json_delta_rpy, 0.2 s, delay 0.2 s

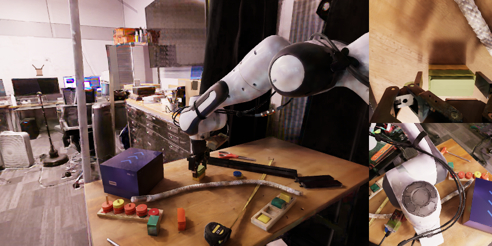R 702 -135 23, 0 0 -100, -25 97 0, 79. Camera 136 475 469, 71 -66 -25, -69 -73 -2

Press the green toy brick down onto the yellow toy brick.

{"arm": {"grip": 0.63}}
